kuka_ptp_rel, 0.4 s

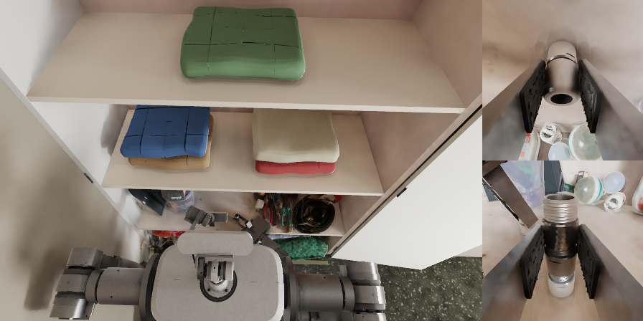R joints 99 -95 -99 -45 113 42 -133, 457 -26 55, 65 75 -16, 76 -65 1, 26. L joints -94 -102 -66 89 21 -71 -25, 481 102 35, 47 -1 -88, 0 100 -1, 25. Camera -130 -50 1470, 57 1 -82, 3 -100 1

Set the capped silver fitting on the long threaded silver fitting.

R: GRIP(11.0)
L: PTP_REL {A1 -0.96, A2 0.90, A3 1.80, A4 1.87, A5 -1.01, A6 -2.68, A7 -1.23}
L: GRIP(16.5)
